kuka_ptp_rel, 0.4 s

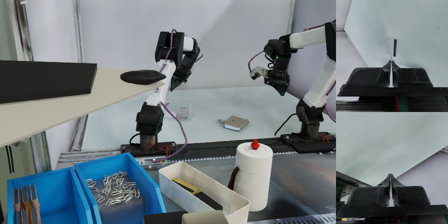R joints 14 66 49 -52 7 -58, 240 -301 124, 38 -4 -92, 87 -33 37, 0. L joints -29 135 123 -58 -29 7, 480 142 95, 48 29 -83, -38 -78 -49, 1. Camera -1033 393 534, 93 -14 -35, -15 -99 0

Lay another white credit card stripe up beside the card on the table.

L: PTP_REL {A1 -0.15, A2 -0.09, A3 -0.99, A4 1.32, A5 -0.61, A6 0.51}
L: GRIP(0.5)
